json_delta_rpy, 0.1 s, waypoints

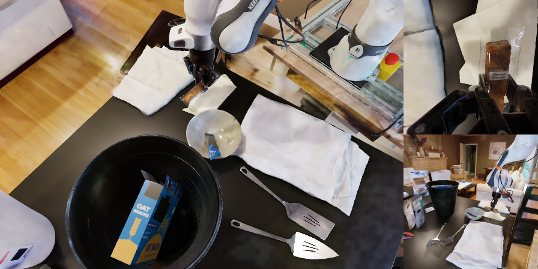R 463 -270 56, 8 9 -99, -8 99 8, 27. Camera 816 124 737, -30 -34 -89, -74 67 0

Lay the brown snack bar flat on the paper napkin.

{"arm": {"position": {"x": -30.9, "y": 15.4, "z": -9.7}, "rotation": {"roll": 0.1, "pitch": -1.0, "yaw": 2.5}, "grip": 0.18}}
